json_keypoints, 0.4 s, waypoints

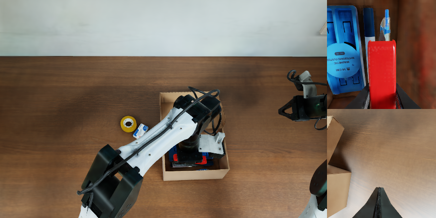R 431 -361 144, 32 48 -82, 20 -88 -43, 1. L 300 -73 82, -16 -8 -98, -99 -3 16, 23. Camera 35 17 868, 49 -2 -87, -1 -100 2
{"right": {"points": [392.9, -418.3, 242.6, 429.1, -351.7, 148.9, 433.4, -370.5, 139.7]}, "left": {"points": [319.0, -63.0, 199.7, 278.7, -73.5, 85.1, 321.2, -72.0, 78.2]}}

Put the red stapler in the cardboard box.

{"right": {"points": [393.1, -418.3, 242.4, 429.3, -351.7, 148.8, 433.6, -370.5, 139.5]}, "left": {"points": [321.5, -62.8, 175.0, 289.6, -68.7, 59.1, 309.2, -67.9, 55.3]}}
